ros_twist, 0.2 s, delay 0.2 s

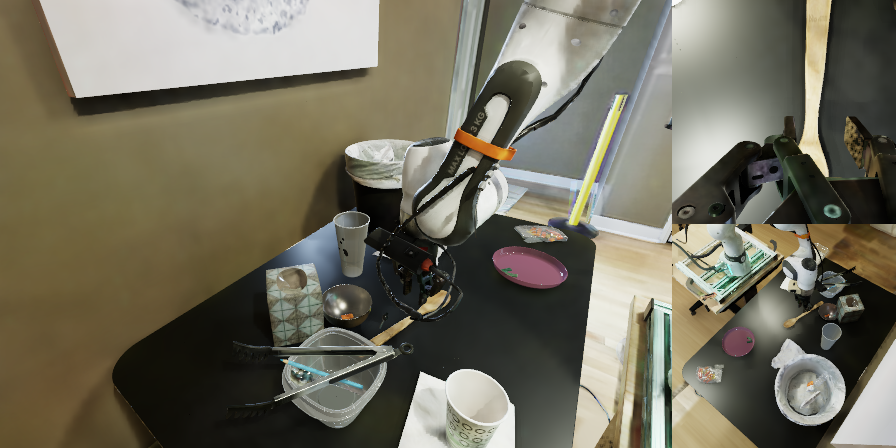R 480 46 80, 0 -2 -100, 98 -19 0, 42. Camera 224 581 567, 60 -65 -47, -75 -66 -3

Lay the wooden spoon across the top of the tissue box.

twist: {linear: {x: 0.000, y: 0.000, z: -0.056}, angular: {x: 0.00, y: 0.00, z: 0.00}}
gripper: {position: 0.042}
